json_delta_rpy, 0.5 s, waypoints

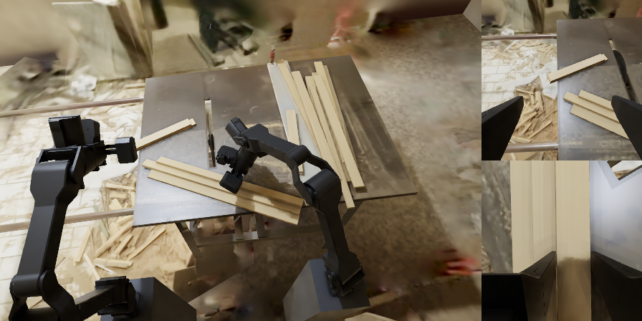R 351 -23 24, -7 41 -91, 86 -43 -26, 30. L 349 294 277, 76 0 -65, -1 -100 0, 86. Camera -139 -27 900, 54 -3 -84, -10 -99 -2

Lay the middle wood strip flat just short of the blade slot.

{"right": {"position": {"x": 9.3, "y": 4.9, "z": 27.4}, "rotation": {"roll": -2.0, "pitch": -4.4, "yaw": 0.1}, "grip": 0.23}, "left": {"position": {"x": -0.2, "y": 0.0, "z": 0.1}, "rotation": {"roll": 0.0, "pitch": -0.1, "yaw": 0.0}}}
